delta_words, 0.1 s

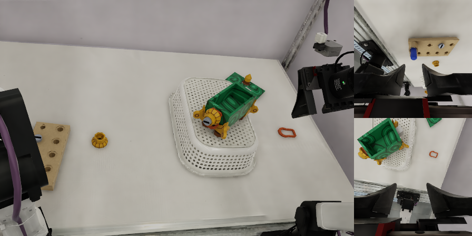R 413 464 537, -19 82 54, 94 0 33, 90. L -242 601 426, -1 100 -1, -1 1 100, 52. Camera 731, 14 71 69, 98 -19 0

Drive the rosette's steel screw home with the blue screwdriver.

R right 0 tipaway 0 open 1 L left 3 down 23 away 5 ccw 2 open 1
